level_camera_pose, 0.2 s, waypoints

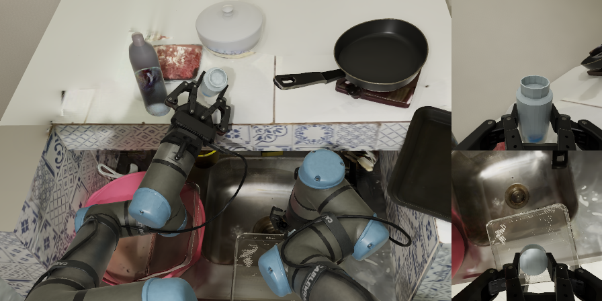R 70 995 532, -10 99 11, 94 13 -31, 43. L -92 697 740, 41 -17 90, 82 50 -28, 48. Camera 1169, -7 78 62, 100 9 0
R517749383490599511594513469043 L477674435541483590582550472048

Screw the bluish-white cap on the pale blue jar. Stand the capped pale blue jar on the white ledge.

R515735387484597518592521466003 L477674435541483590582550472009
